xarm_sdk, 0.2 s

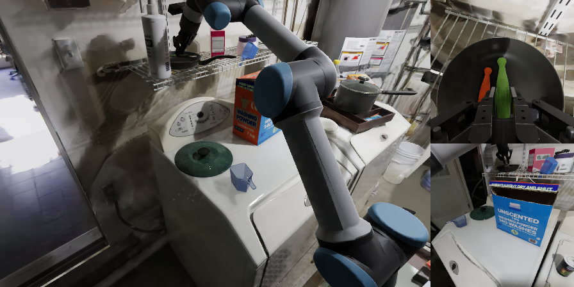R 886 51 369, 53 11 -84, 34 -94 8, 19. Camera 19 537 564, 65 -51 -57, -61 -79 1
arm.set_servo_cartesian([885.9, 50.6, 369.0, 174.4, -32.2, 22.7])
arm.set_gripper_position(185)

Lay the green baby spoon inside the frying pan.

arm.set_servo_cartesian([895.7, 52.3, 349.8, 174.0, -31.4, 22.4])
arm.set_gripper_position(1)
